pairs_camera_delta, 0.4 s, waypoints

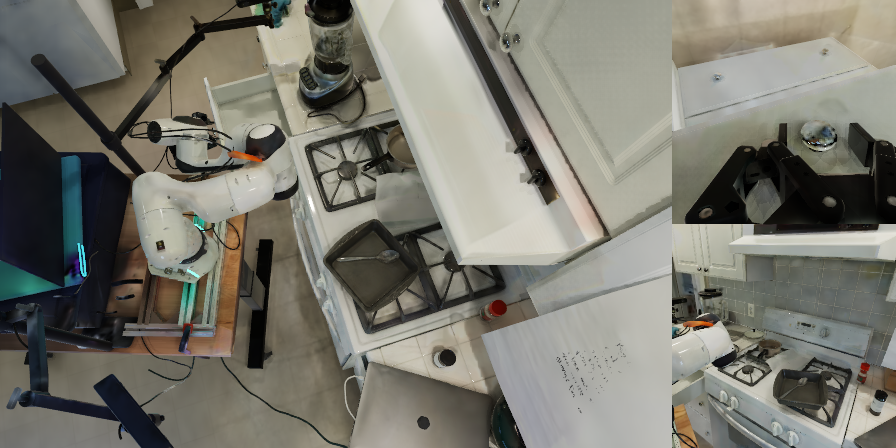R -463 -354 1765, 31 -20 93, -30 -95 -11, 56. Camera 1404, 0 -34 -94

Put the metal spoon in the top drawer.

position x=+10 y=+20 z=-105 rotation rx=-4.3 ry=-11.7 rz=+0.1 grip=-1
